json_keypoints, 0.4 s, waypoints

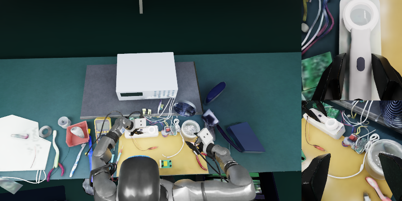R 232 -228 187, 58 57 -58, 62 -77 -14, 60. L 325 15 51, -1 -57 -82, -100 0 1, 31. Camera 22 -18 1067, 43 -2 -90, -4 -100 0
{"right": {"points": [162.4, -296.1, 256.7, 207.3, -196.5, 192.9, 257.1, -258.5, 181.7]}, "left": {"points": [325.6, 83.6, 149.3, 299.2, 14.6, 51.3, 350.6, 14.8, 50.8]}}

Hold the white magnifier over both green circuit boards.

{"right": {"points": [162.6, -296.4, 256.8, 207.5, -196.9, 192.9, 257.2, -258.6, 181.7]}, "left": {"points": [323.8, 83.4, 146.8, 312.8, 15.0, 48.3, 332.8, 15.0, 48.0]}}
